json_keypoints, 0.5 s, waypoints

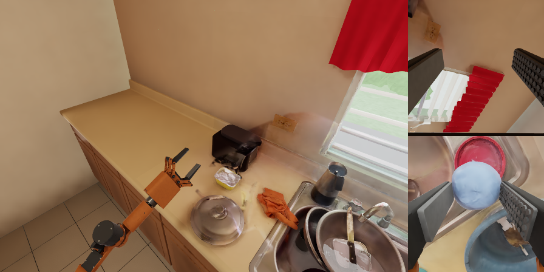R 275 -872 103, -1 1 -100, 18 -98 -1, 50. L 561 36 300, 72 -63 29, 8 49 87, 71. Base. Camera 49 -1 761, 81 0 -59, 0 -100 0
{"right": {"points": [276.4, -872.5, 222.7, 269.1, -837.3, 102.9, 281.9, -906.1, 102.4]}, "left": {"points": [475.2, 111.9, 265.0, 565.0, 58.8, 339.8, 558.0, 13.9, 260.7]}, "base": [0.0, 0.0, 0.000]}

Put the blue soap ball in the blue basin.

{"right": {"points": [257.1, -882.9, 268.3, 252.1, -851.5, 148.3, 262.8, -914.1, 148.3]}, "left": {"points": [475.2, 111.9, 265.2, 565.0, 59.1, 340.6, 558.0, 13.6, 260.3]}, "base": [-0.1, 0.0, 0.000]}
